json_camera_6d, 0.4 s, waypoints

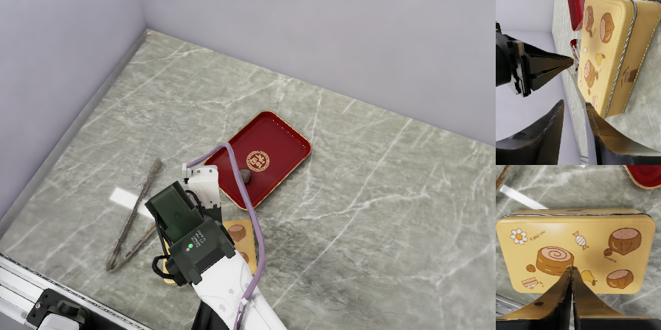R -83 144 671, -6 -3 100, 99 -9 6, 0. L -63 245 606, 14 -74 65, 12 67 74, 25. Camera 773, -1 -40 -92
{"right": {"position": [-0.083, 0.144, 0.671], "rotation": [-0.089, -0.995, -0.033, 0.994, -0.091, 0.061], "gripper": 0.000}, "left": {"position": [-0.063, 0.245, 0.606], "rotation": [0.982, 0.025, -0.185, 0.121, 0.667, 0.735], "gripper": 0.025}}

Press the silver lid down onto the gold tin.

{"right": {"position": [-0.079, 0.172, 0.705], "rotation": [-0.115, -0.990, 0.078, 0.993, -0.113, 0.029], "gripper": 0.000}, "left": {"position": [-0.063, 0.245, 0.606], "rotation": [0.983, 0.021, -0.183, 0.123, 0.667, 0.735], "gripper": 0.026}}
